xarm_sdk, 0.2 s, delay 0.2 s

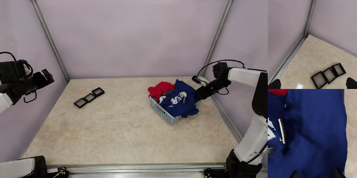R 412 -393 110, 37 28 -88, 56 -83 -3, 49. L 360 469 285, 88 21 -43, 35 -89 29, 91. Camera -166 -3 662, 76 1 -65, 0 -100 -2
right.set_servo_cartesian([412.1, -392.8, 110.0, -178.0, -27.8, 32.9])
right.set_gripper_position(460)
left.set_servo_cartesian([360.3, 468.8, 284.7, 146.3, -58.6, 51.4])
left.set_gripper_position(850)

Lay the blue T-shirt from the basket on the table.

right.set_servo_cartesian([421.6, -381.2, 79.1, -178.9, -28.9, 35.5])
right.set_gripper_position(458)
